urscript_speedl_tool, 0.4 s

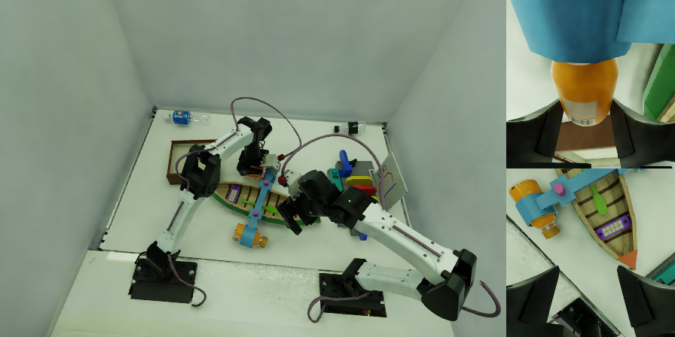R 154 768 349, -41 83 39, 70 0 72, 82. L -9 903 619, 9 100 -2, -28 1 -96, 60. Camera 944, 2 83 56, 100 -2 0

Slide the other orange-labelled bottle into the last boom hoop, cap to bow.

speedl(in_tool([0.000, 0.000, 0.000, 0.00, 0.00, 0.00]), a=5) # right
rq_move(18) # right
speedl(in_tool([0.021, -0.006, -0.003, 0.00, 0.00, 0.05]), a=5) # left
rq_move(195) # left
